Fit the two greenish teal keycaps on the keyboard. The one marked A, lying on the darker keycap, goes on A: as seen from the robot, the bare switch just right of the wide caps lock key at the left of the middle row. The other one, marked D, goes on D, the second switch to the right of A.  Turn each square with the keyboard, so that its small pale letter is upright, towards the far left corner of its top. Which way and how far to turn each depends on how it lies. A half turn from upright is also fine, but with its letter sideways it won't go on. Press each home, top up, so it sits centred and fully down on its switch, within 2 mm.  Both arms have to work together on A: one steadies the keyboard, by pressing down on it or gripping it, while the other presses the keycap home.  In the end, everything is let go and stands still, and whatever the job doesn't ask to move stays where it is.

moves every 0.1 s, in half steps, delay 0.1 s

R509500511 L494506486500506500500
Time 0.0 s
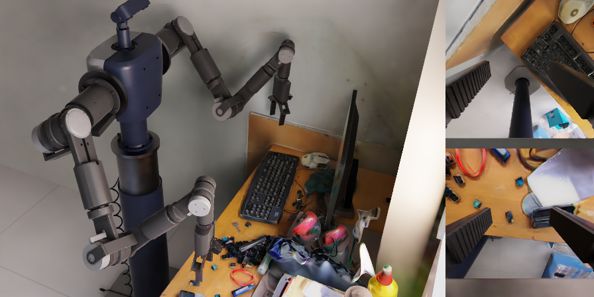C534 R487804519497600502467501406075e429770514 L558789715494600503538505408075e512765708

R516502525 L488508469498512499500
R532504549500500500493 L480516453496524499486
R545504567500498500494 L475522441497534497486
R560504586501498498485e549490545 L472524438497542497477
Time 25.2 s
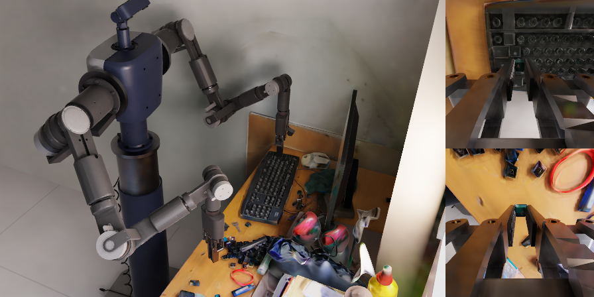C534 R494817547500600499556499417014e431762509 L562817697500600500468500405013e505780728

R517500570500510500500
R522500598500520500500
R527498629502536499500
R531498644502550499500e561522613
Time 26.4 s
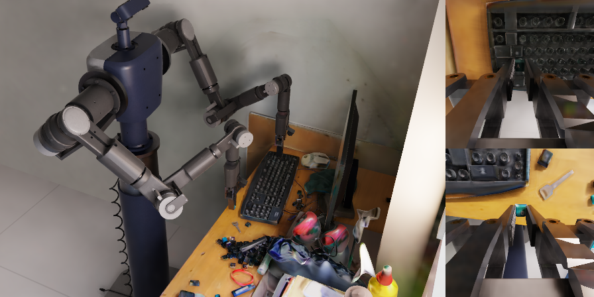C534 R511820617501600499468500405014e453768569 L562818697501600500469500405013e506780730

R498546514e498502491 L498512501
R495528503e503498482 L498512501501500502500
R502512494498498499515 L499508502e505498512
R501504496498500499515 Le507498512
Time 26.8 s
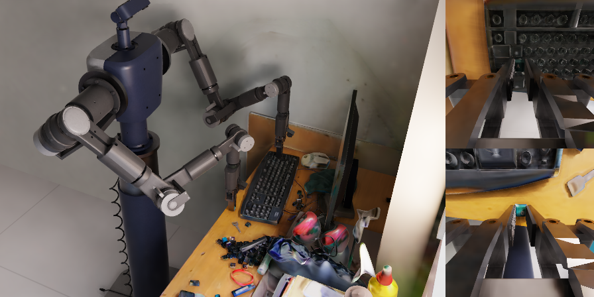C534 R511828622500600500468500405015e453768571 L562820697500600500469500405013e505780730

R500500500500500500512
hold
hold
hold
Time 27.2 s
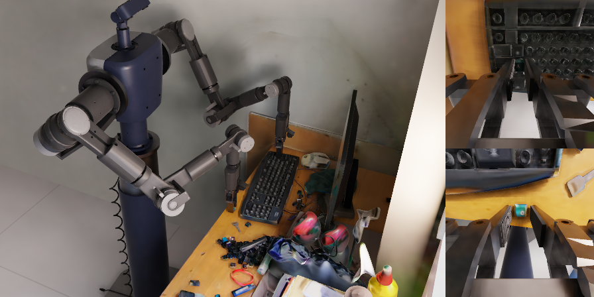C534 R511828622500600500468500405027e453768571 L562820698500600500469500405013e506780732

R500484500
R500468500
R524446505498500493496
R543430508497500489500
R584452518494500477482e539448509
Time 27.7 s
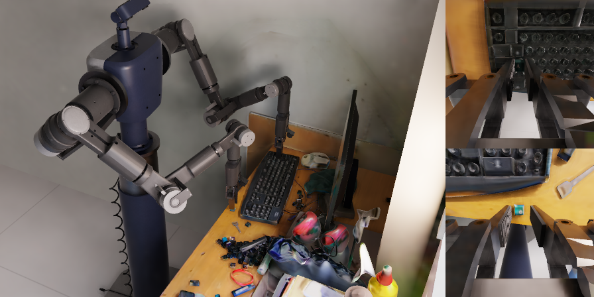C534 R513821621502600498468499405025e456764571 L562820698500600500469500405013e506780732

R616482525490500468485e535450516
R610500521487498471484
R597506524490498476500
R558518517495500488500
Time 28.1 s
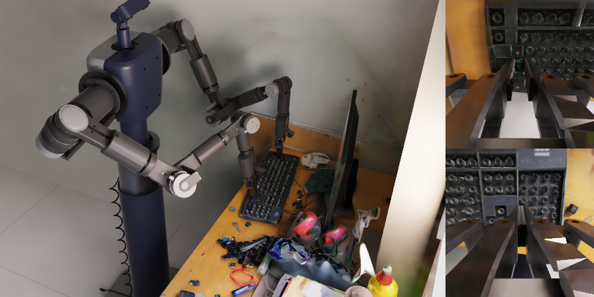C534 R535818625522597492468500405000e462756575 L562820698500600500469500405013e506780732

R521528508
R504520501e506494495
R500506500e505492489
R503498497
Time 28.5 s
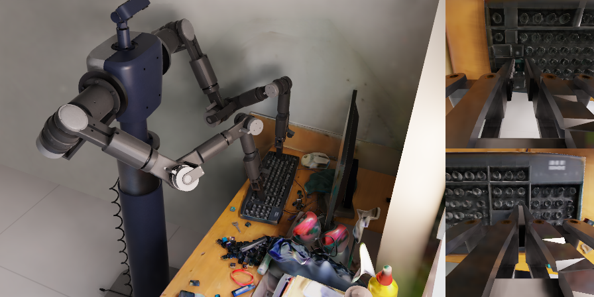C534 R540821628525596491468500405000e463754578 L562820698500600500469500405013e506780732

hold
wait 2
R500508500
R500516500502498501500
R498518499 L500502500
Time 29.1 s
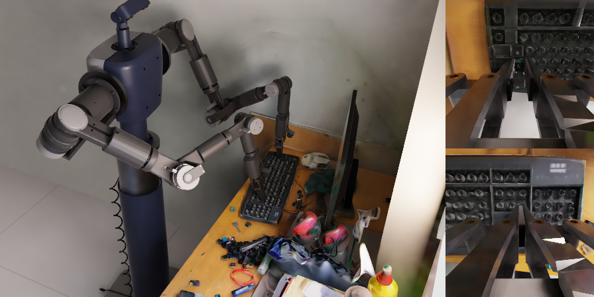C534 R541822628526596491469500405000e463753578 L562820698500600500469500405013e506780732

R499516498 L501506498
R500508500e506490493 L499508498
Re509486492 L498508499501500498500
R501502496 L500504500
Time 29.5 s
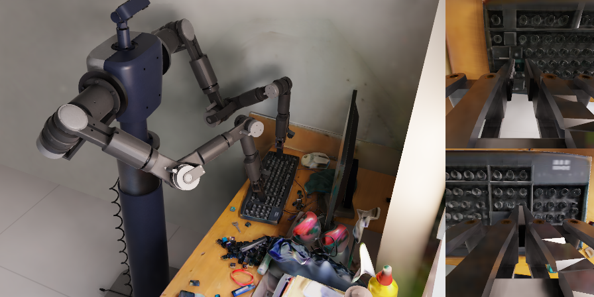C534 R541823628526596492469500405000e463753577 L562821697500600500469500405013e506780732

hold
hold
hold
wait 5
L500500500500500500514
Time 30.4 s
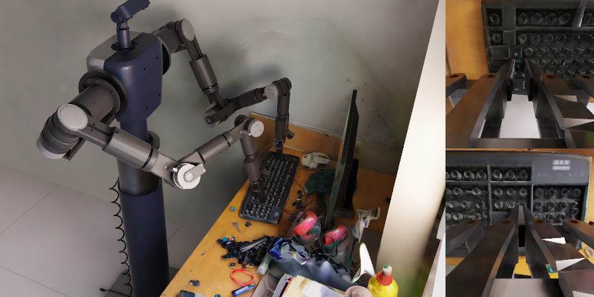C534 R541823628526596492469500405000e464753576 L562821697500600501469501405013e505781732

L500500500500500500509
L500496500500500500507
L500494500
L500494500
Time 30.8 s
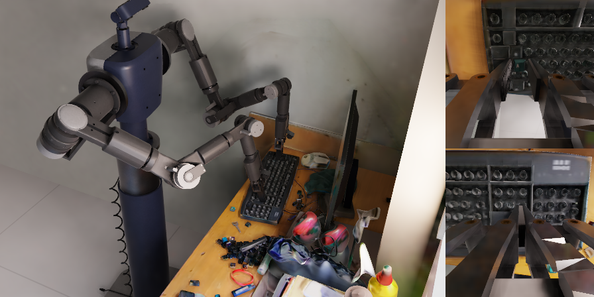C534 R541823628526596492469500405000e464753576 L562821697500600501469501405022e505781732

L500492500
L498492501500500500488
L496494501500500500488
L496498499500500500480
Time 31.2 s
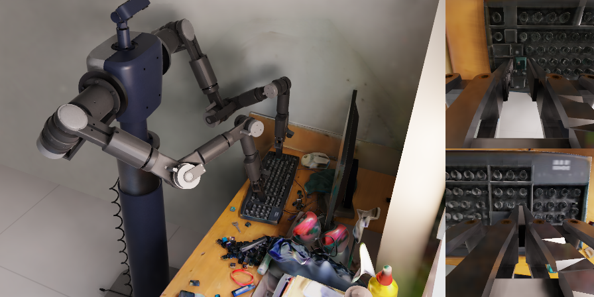C534 R541823628526596492469500405000e464753576 L561820698500600501469501405014e505781732

L498502499500500500490
L500504500
L500504500
L500506500
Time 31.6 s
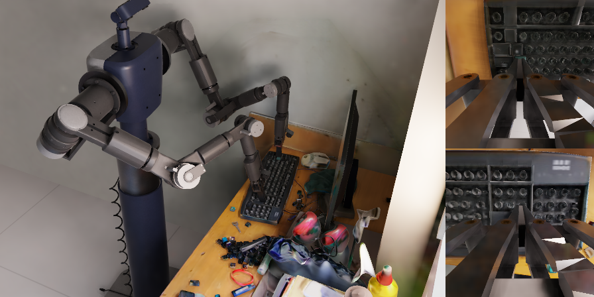C534 R541823628526596492469500405000e464753576 L561820698500600501469501405000e505781732

L499510502
L499512502
L498510499
L500510500
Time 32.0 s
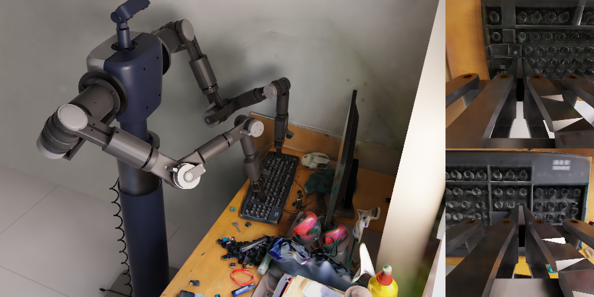C534 R541823628526596492469500405000e464753576 L561821697501600500469500405000e504781732

L500510500
L499506502
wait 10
R500486500 L498486499
R500468500 L498470499
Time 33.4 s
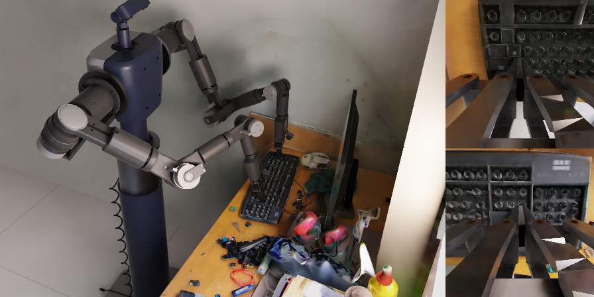C534 R541823628526596492469500405000e464752576 L561822697501600500469500405000e504781732

R489440480499500502500 L480460467
R478420462501500502500 L463458435
R456442423502500507514 L441476402498502499514
R434472391503500511509e487520386 L428492383498502499509
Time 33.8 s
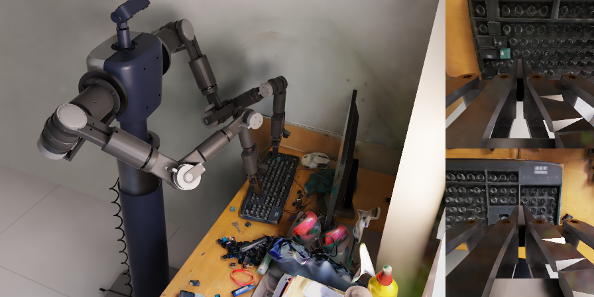C534 R535812622523597492470499405000e465751569 L555816689500600501470501405000e504780725

R424490374504502514521e475526376 L420500375498502501518e470500439
R426494368504502514512 L417500376498502501510e478494448
R423496372504502516524 L422500382500504500519
R421496371504502516517 L420500379500504500513
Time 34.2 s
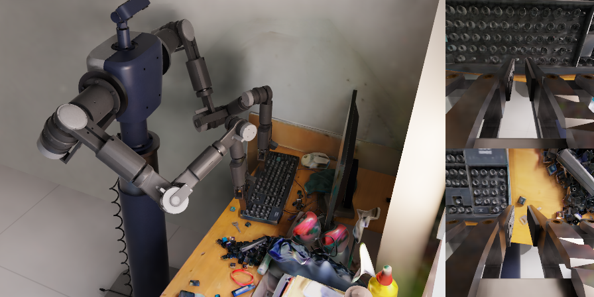C534 R519808599512599496470500405021e460755547 L540815665501600500470500405017e498779712

R422494373504502514523 L418498379498502501515
R423494372502502513515 L418498379498502501509e505472456
R429496384502502509513 L420498381500504500506e540458470
R438496397501502504506 L430496388
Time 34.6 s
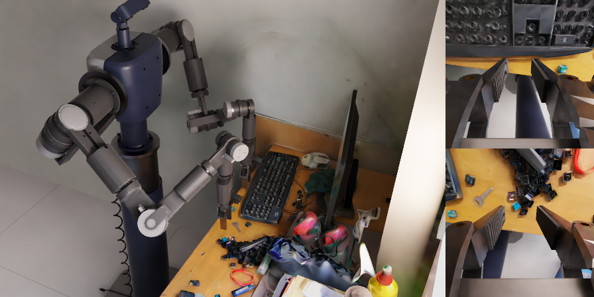C534 R503807575502600499470500405045e450758526 L522816639499600499470498404033e495775700

R455498427 L446516407
R471500450 L457534427e529460477
R486500477 L479540465
R495500490 L500538494
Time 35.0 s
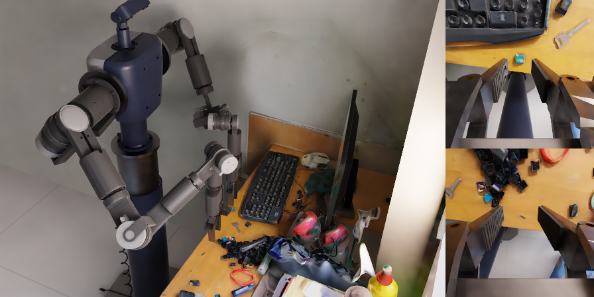C534 R495806561500600499469499405048e442759515 L510820621499600499469499405033e501767695

L501522502
L499508502
hold
hold
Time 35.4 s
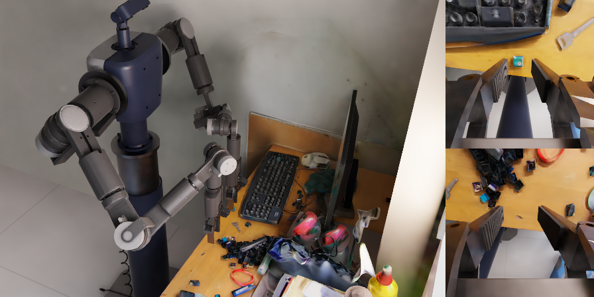C534 R494806560500600499469499405048e441759514 L511824620500600499469499405033e502767696

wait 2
L499510502500502500500
L501522504500506500500
L500524506
L501520504
L499512502500500500475
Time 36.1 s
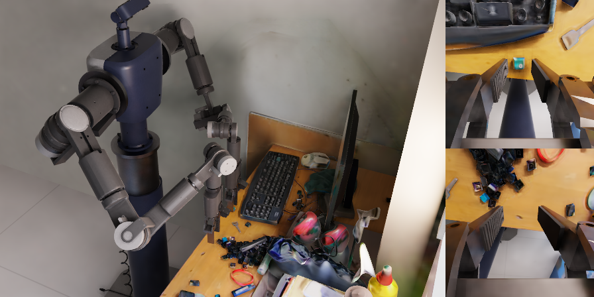C534 R494806560500600499469499405048e441759514 L511827621500600499466499406033e502768697

L499506502502500501475
L500502500502500501483
L501500498500500500495
L500500500500500500495
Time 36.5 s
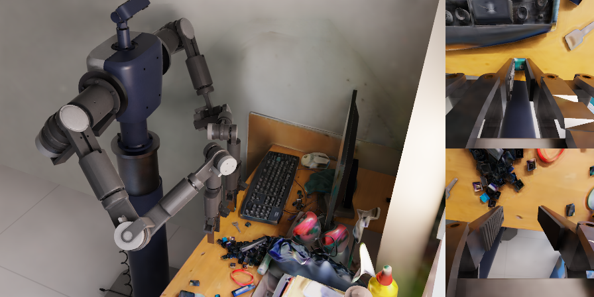C534 R494806560500600499469499405048e441759514 L511828621500600500466500406014e502768697

L500500500500500500495
L500478500500500500505
L500454500
L501444498
L501444496
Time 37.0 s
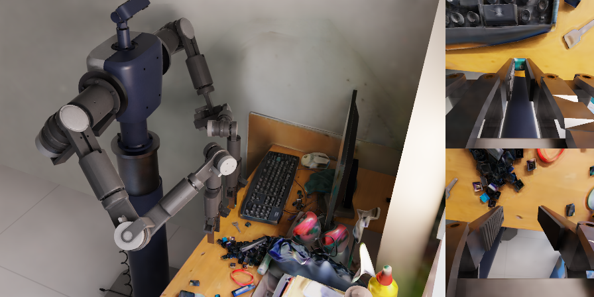C534 R494806560500600499469499405048e441759514 L511824622500600501466501406014e502767696

L501466496
L501488496
hold
hold
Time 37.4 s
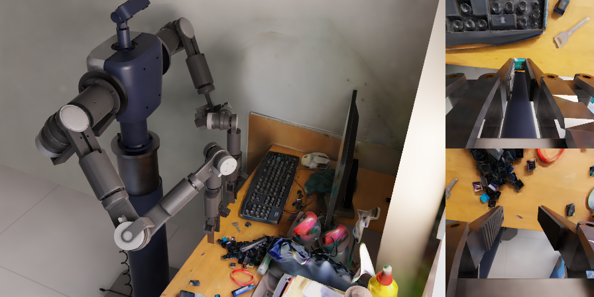C534 R494806560500600499469499405048e441759514 L511818621500600500466500406014e503765695

L507498504e501504504
L528498518498500501500e502510515
L558498538495502503500e504520530
L584498564e505528541
L601500590498500501500e504532551
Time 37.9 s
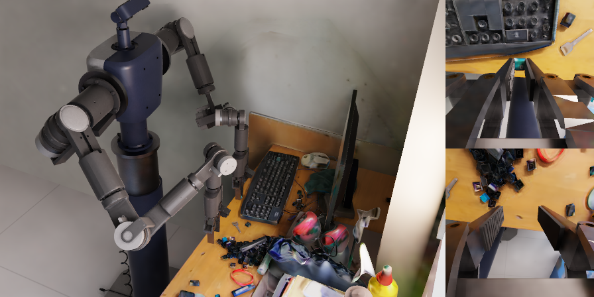C534 R494806560500600499469499405048e441759514 L520817627499600498464498407014e504768698

L611504613e503536561
L614508639498496501500e500538566
L607510656500492500500e497538568
L592512664502490499500e494534565
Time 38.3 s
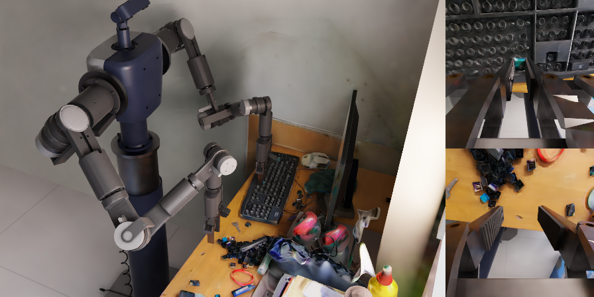C534 R494806560500600499469499405048e441759514 L543817651499600497463497407014e504774710

L574510661502492499500e494528558
L553508647504492501500e492524550
L533506616504492501500e493516538
L517504570e495510524
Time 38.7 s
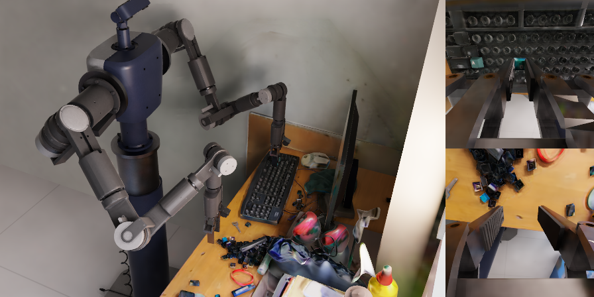C534 R494806560500600499469499405048e441759514 L557818683500600499468499405014e503779720

L507504527e497506512
L501502504
hold
hold
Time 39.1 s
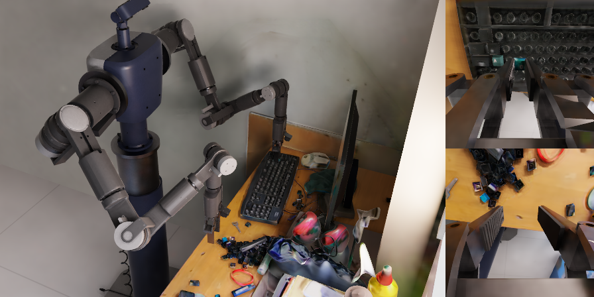C534 R494806560500600499469499405048e441759514 L558819689500600500469500405014e503780723

hold
L501506498
L501512496501502498500
L501508498
Le506500508
Le506498508
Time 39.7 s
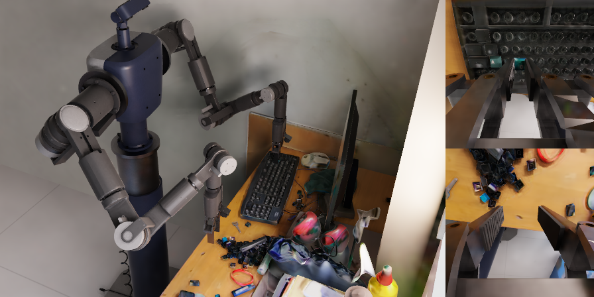C534 R494806560500600499469499405048e441759514 L558820688501600500469500405014e502781723

hold
hold
hold
L501504498
L499508498
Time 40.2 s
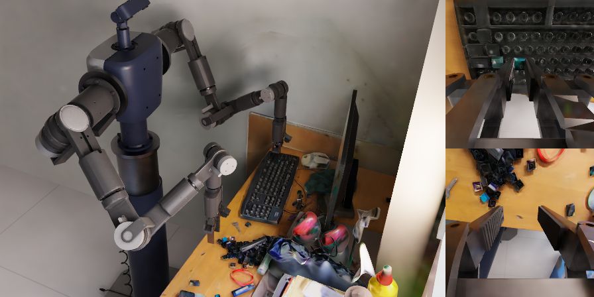C534 R494806560500600499469499405048e441759514 L559820689501600500468501405014e502781725

L498510499
L498510501e508500517
L499510502499498502500e511500520
L501510502
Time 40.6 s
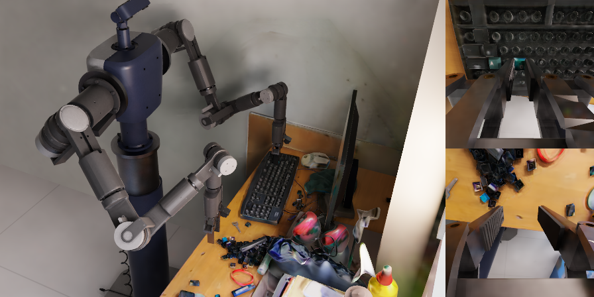C534 R494806560500600499469499405048e441759514 L558822688501600500469500405014e502781726

L501510502
L499510502
L498508501
Le506498508
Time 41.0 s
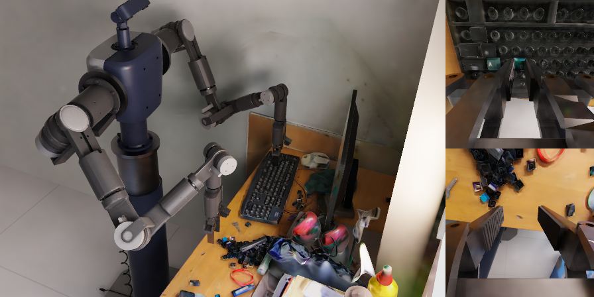C534 R494806560500600499469499405048e441759514 L558824688501600500469500405014e503782728

Le508496509
hold
hold
hold
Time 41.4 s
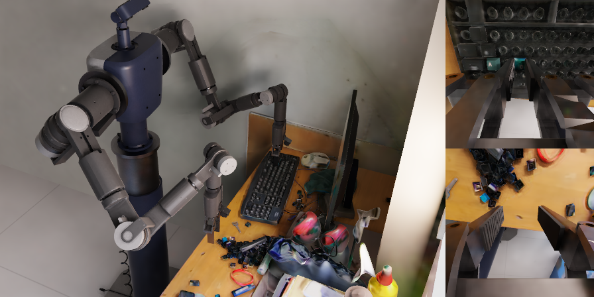C534 R494806560500600499469499405048e441759514 L558824688501600500469500405014e503782729

hold
L500500500502500501514
L500498500502500501509
L500498500500500500507
L500496500
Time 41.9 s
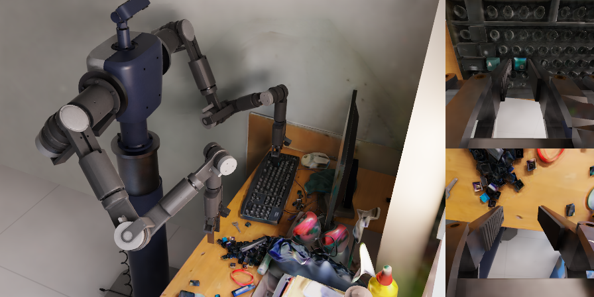C534 R494806560500600499469499405048e441759514 L558824688500600500469500405023e503781729

L500484500
L501470498e520486504
L484454477500500500507e518484487
L468444460500500500507
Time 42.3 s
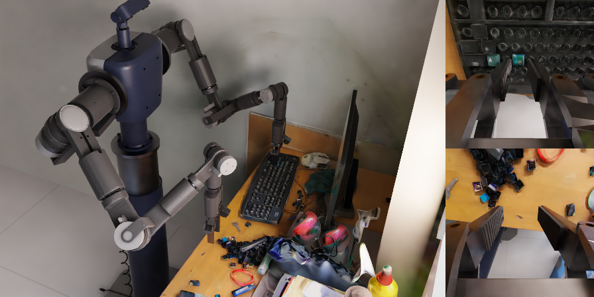C534 R494806560500600499469499405048e441759514 L557821688499600501470500405024e504780728

L451456438498502499521
L445470430498502499517
L456482444500502500516
L469488462500502500507e503494488
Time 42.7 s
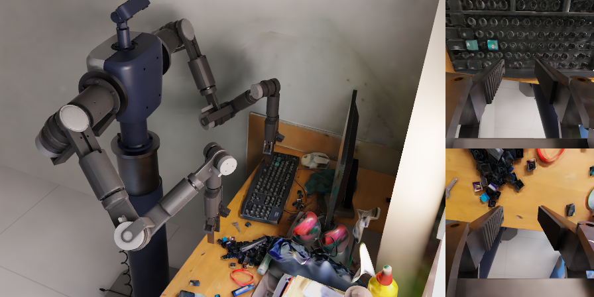C534 R494806560500600499469499405048e441759514 L548812677500600500469500405044e504779720

L485496481e509496505
hold
hold
hold
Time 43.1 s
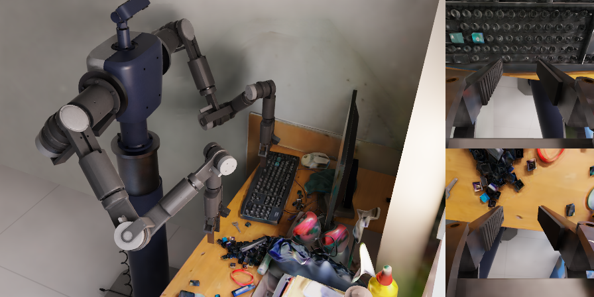C534 R494806560500600499469499405048e441759514 L544812673499600500469500405048e504778718

hold
hold
hold
hold
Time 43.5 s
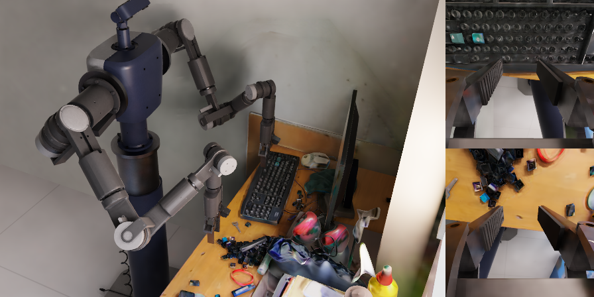C534 R494806560500600499469499405048e441759514 L544812673499600500469500405048e504778718

hold
hold
hold
hold
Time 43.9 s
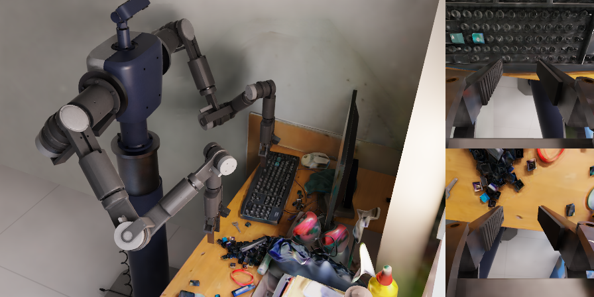C534 R494806560500600499469499405048e441759514 L544812673499600500469500405048e504778718

hold
hold
hold
hold
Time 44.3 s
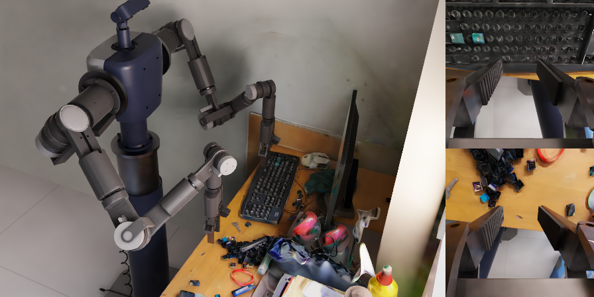C534 R494806560500600499469499405048e441759514 L544812673499600500469500405048e504778718

done
